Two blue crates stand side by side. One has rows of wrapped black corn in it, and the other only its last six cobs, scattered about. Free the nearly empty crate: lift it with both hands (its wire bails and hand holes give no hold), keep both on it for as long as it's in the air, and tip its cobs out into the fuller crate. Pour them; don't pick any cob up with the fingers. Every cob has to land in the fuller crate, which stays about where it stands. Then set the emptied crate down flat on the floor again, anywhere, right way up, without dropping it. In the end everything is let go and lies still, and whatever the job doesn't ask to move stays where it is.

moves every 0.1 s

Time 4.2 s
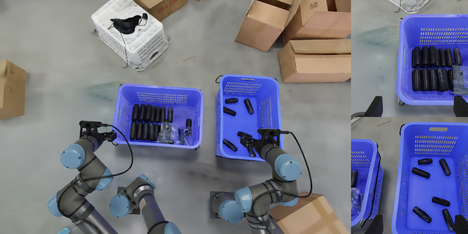C575 R595733286499586551600501499087 L414734293500587549600503495087

R502501501500500500470 L504501502500500500470
R504502501500500500470 L509502504500500500470
R509504503500500500471 L518504509500500500472
R511505503499500500486 L523505512500500500488
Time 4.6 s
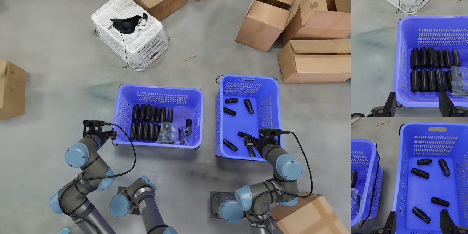C575 R597734287499586551600501499057 L419735295500587549600503495057

R518508506 L537508519
R522511507497500500500 L545511523
R529515509495500501500 L559515529499500499500
R531518509493500501500 L565518532
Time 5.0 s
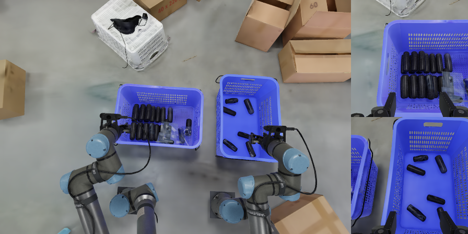C575 R605739289499588547600502499058 L436739304500588548600503495058

R533519510492501501500 L571520534
R533520510491501501500 L570520535499501499500
R534522510490500502500 L570521535
R534523509489500502500 L570522535498501499500
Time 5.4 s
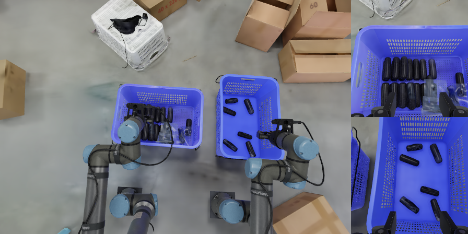C575 R617747293498593537600503498058 L462747317502588547600501494058

R533524509488500501500 L571523534
R533525509488501501500 L570523534499500498500
R533526510487500502500 L569525534
R533526510487501502500 L569526534499500498500
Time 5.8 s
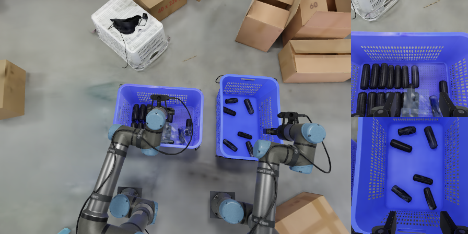C575 R629756297496598521600504497058 L487756330503589546600499494058

R533527510486500502500 L569526534498501499500
R533528509486501501500 L569526534
R534528509486500502500 L569528534498501499500
R533528509486501502500 L569529534499500498500
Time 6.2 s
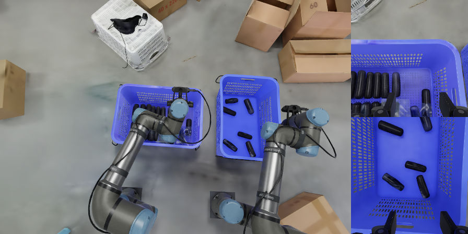C575 R641766300495600503600505496058 L512766343505590544600498493058

R534529509486500502500 L569529534498500498500
R533530509486501501500 L568529533
R533530508487500501500 L568530533498501499500
R532531508487501501500 L568532533
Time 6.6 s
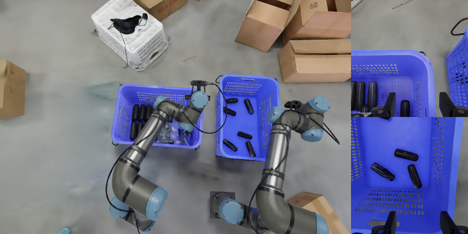C575 R653777304493599486600506494058 L537776355507590542600496493058

R533532509488500502500 L568532533499501498500
R533532509488500502500 L568533532
R533532509490500501500 L566533532499500499500
R532533509492501501500 L567534532
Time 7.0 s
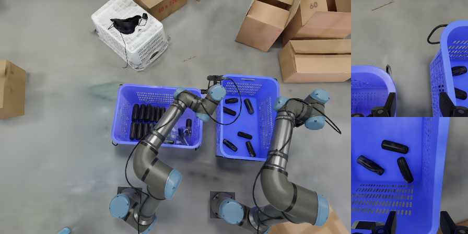C575 R665789307491596472600507493058 L561787368509591541600494493058

R528530508495501500500 L558532528498500500500
R525527507497500501500 L551528524
R518520505 L536522517
R515516504 L529517513
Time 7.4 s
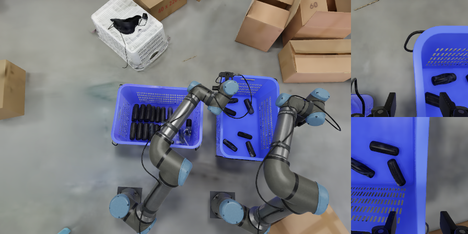C575 R673798310491594469599507493058 L578796377509591540600493493058

R509509503 L517511508
R507507502 L511509505
R503503501 L504505502
R502502500 L502503500
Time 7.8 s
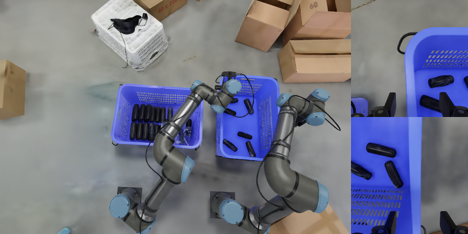C575 R675800310491595469599507493058 L582799379509591540600493493058

hold
hold
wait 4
R499504500 L500505501
R499508500 L500509502
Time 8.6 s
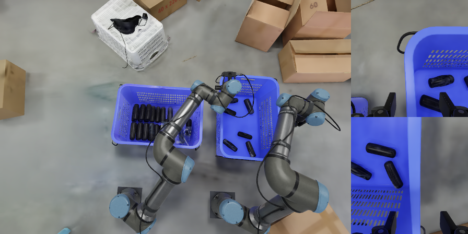C575 R675801310491595469599507493058 L582800379509591540600494493058

R496518500 L497520504
R494526501 L495527506
R494537498500499500488 L496537508500499500488
R496542496500499500488 L499540509501499499488
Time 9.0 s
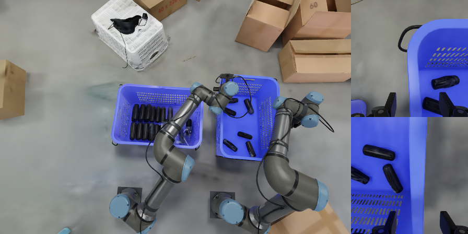C575 R674811310491595469599507493052 L581810380509591540600494493051

R497539495500500500479 L501539508500500500480
R498533496500500500490 L500532507500500500490
R498522497500500500483 L501521506500500500484
R498516498500500500492 L500514504501500499491
